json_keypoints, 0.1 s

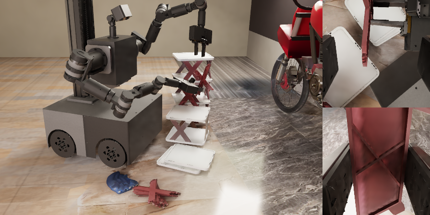R 500 152 420, 56 77 -31, 78 -61 -10, 31. L 474 230 617, 8 -37 -93, -53 -80 27, 52. Camera 946 -1667 973, -34 88 -34, 93 36 0
{"right": {"points": [432.5, 60.0, 456.9, 479.6, 167.9, 422.3, 519.9, 136.4, 417.1]}, "left": {"points": [465.1, 273.9, 728.5, 455.2, 201.1, 627.1, 493.7, 258.7, 607.5]}}

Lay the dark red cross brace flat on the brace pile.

{"right": {"points": [468.9, -23.8, 392.2, 537.2, 57.2, 334.9, 549.1, 41.6, 330.6]}, "left": {"points": [465.1, 274.0, 728.6, 455.3, 201.3, 627.1, 493.5, 258.5, 607.7]}}
